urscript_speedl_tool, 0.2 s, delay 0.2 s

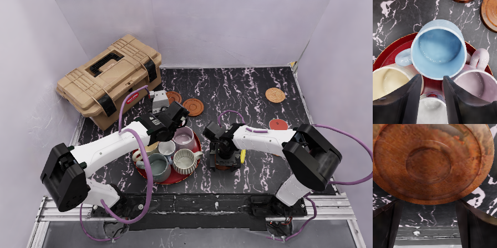R 133 836 281, 1 100 6, 100 -1 -4, 69. L -113 702 416, -20 65 73, 97 0 26, 28. Camera 852, -2 86 51, 100 3 0

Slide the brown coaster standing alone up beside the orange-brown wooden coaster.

speedl(in_tool([0.109, -0.002, 0.008, 0.03, 0.01, -0.08]), a=5) # right
rq_move(64) # right
speedl(in_tool([0.000, 0.000, 0.000, 0.00, 0.00, 0.00]), a=5) # left
rq_move(179) # left
